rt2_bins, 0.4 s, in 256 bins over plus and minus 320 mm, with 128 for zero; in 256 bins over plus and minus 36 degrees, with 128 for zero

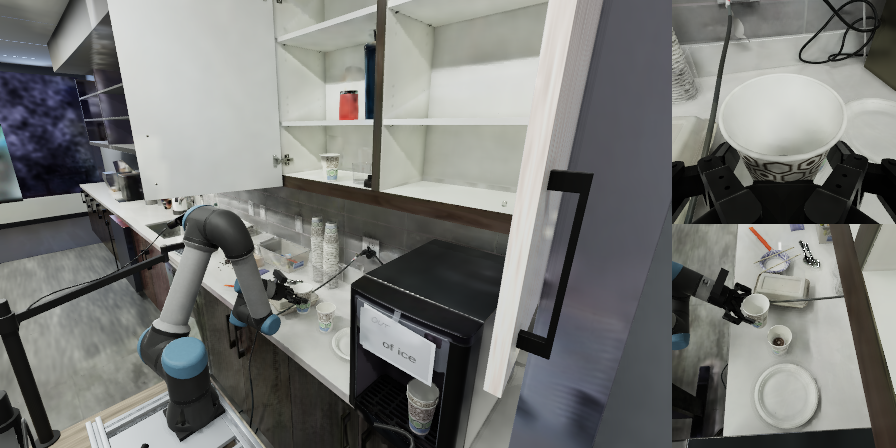R 542 123 171, 85 -22 -47, -26 -97 0, 76. Camera -248 -848 890, 69 66 -29, 69 -72 0

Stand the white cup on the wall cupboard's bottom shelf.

0 128 128 137 128 128 128 27
